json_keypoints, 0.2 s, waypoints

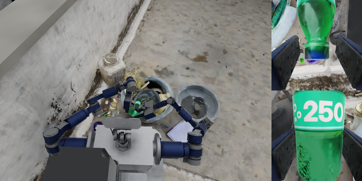R 335 -60 361, -15 81 -56, 95 -3 -31, 49. L 355 10 423, -23 6 -97, -97 12 23, 46. Camera -182 -49 1554, 53 0 -85, 3 -100 2
{"right": {"points": [353.3, -157.3, 428.1, 302.2, -58.4, 371.6, 367.5, -60.6, 350.5]}, "left": {"points": [382.5, 2.4, 539.4, 323.7, 13.7, 430.3, 387.1, 5.7, 415.1]}}

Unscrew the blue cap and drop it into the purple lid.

{"right": {"points": [353.3, -157.3, 428.1, 321.9, -59.1, 365.2, 347.7, -59.9, 356.9]}, "left": {"points": [382.8, 9.7, 540.6, 322.7, 13.0, 431.5, 387.3, 4.5, 416.2]}}
